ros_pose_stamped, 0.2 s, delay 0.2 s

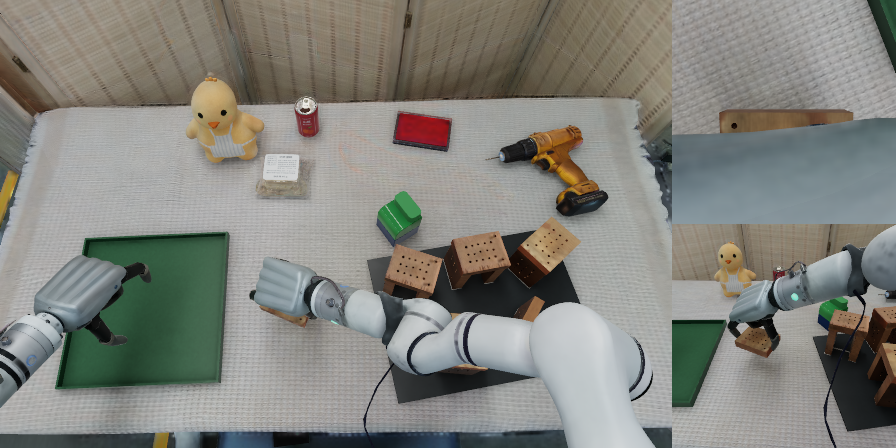R 414 71 88, -19 9 -98, 42 91 0, 86, tips -23 76 141, -27 150 150, -37 81 95, -41 87 70, -53 92 57. L 381 301 201, -9 -33 -94, 97 -26 0, 86, tips 0 74 139, 12 150 148, 23 82 97, 37 84 82, 59 86 88. Camera 197 -27 902, 41 1 -91, -3 -100 -2
right_pose: {position: {x: 0.4137, y: 0.0707, z: 0.0880}, orientation: {x: -0.212, y: -0.972, z: -0.024, w: 0.102}}
right_gripper: {position: 0.0865}
right_thumb: {thumb_x: -0.0228, thumb_y: 0.0759, thumb_z: 0.1412}
right_index: {index_x: -0.0271, index_y: 0.1496, index_z: 0.1497}
right_middle: {middle_x: -0.0366, middle_y: 0.0810, middle_z: 0.0946}
right_ring: {ring_x: -0.0412, ring_y: 0.0869, ring_z: 0.0703}
right_little: {little_x: -0.0534, little_y: 0.0915, little_z: 0.0574}
left_pose: {position: {x: 0.3814, y: 0.3008, z: 0.2010}, orientation: {x: 0.781, y: 0.600, z: -0.136, w: 0.105}}
left_gripper: {position: 0.0859}
left_thumb: {thumb_x: 0.0003, thumb_y: 0.0743, thumb_z: 0.1394}
left_index: {index_x: 0.0119, index_y: 0.1502, index_z: 0.1480}
left_middle: {middle_x: 0.0227, middle_y: 0.0818, middle_z: 0.0969}
left_ring: {ring_x: 0.0370, ring_y: 0.0839, ring_z: 0.0820}
left_little: {little_x: 0.0592, little_y: 0.0855, little_z: 0.0876}

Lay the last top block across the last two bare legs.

right_pose: {position: {x: 0.4126, y: 0.0486, z: 0.1452}, orientation: {x: -0.226, y: -0.968, z: -0.028, w: 0.101}}
right_gripper: {position: 0.0416}
right_index: {index_x: -0.0272, index_y: 0.1493, index_z: 0.1498}
left_pose: {position: {x: 0.3814, y: 0.3010, z: 0.2009}, orientation: {x: 0.781, y: 0.600, z: -0.136, w: 0.106}}
left_gripper: {position: 0.0896}
left_thumb: {thumb_x: 0.0004, thumb_y: 0.0746, thumb_z: 0.1392}
left_index: {index_x: 0.0120, index_y: 0.1498, index_z: 0.1481}
